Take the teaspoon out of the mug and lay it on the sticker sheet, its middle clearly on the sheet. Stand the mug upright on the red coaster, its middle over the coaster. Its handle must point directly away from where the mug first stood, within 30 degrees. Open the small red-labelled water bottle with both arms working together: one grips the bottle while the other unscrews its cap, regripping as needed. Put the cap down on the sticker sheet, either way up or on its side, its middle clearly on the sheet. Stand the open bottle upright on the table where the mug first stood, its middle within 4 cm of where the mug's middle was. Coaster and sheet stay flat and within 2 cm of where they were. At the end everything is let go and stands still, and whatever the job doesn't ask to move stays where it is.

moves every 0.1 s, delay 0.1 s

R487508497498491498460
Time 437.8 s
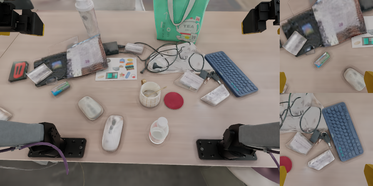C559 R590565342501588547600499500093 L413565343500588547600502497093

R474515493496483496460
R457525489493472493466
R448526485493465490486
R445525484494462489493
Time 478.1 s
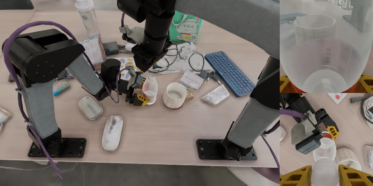C559 R506587328489599510568500573028 L511624323596518478478499403058

R491503514502501502500 L500500499500500500534
R482503529505501505500 L500500500500500500534
R467507551508501508500 L500501499500500501521
R458509569511502511500 L499501499
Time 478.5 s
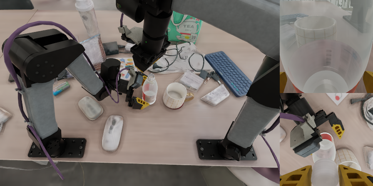C559 R505588331489599510568500573028 L511624324596517478478500403091

R452521575512502512500 L486498502
R452532573511501510500 L472494506
R459548560507501506500 L458489504499497502500
R465559551504500503500 L450486500499495503500
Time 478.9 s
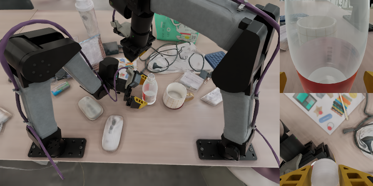C559 R494597349485598516570499572028 L508623325596518479479501402092

R475567537500500499500 L452485485498489505500
R481569529498500498500 L457486475496484507500
R485556522499500499500 L461486471497479508500
R489545517500500500500 L463486480498475509500
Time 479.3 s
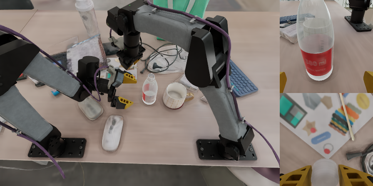C559 R488620357491599511570499572028 L493615321598520490489503401092

R490529516503501503500 L468494489495475509500
R491522515504501504500 L473503494492478509500
R493518512503501503500 L481515500489483509500
R496515510502501502500 L487520502488488508500
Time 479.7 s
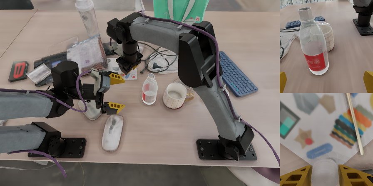C559 R487628359491599510569499572028 L485607315597521508506510401092

R497512509502501502500 L491521503489491507500
R497511509 L492517503491493506500
R498512508 L493514502493494505500
R498511508 L494512502494495504500
